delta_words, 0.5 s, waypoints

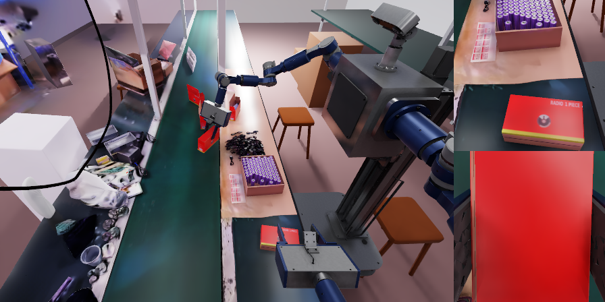R -95 759 991, -29 93 -22, -84 -13 53, 44. L 194 579 323, 0 45 89, 100 1 0, 86. Camera 887, 0 66 75, 100 0 0

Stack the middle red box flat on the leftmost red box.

R right 47 up 40 near 73 tipnear 9 cw 8 tipright 4 close 3 L right 0
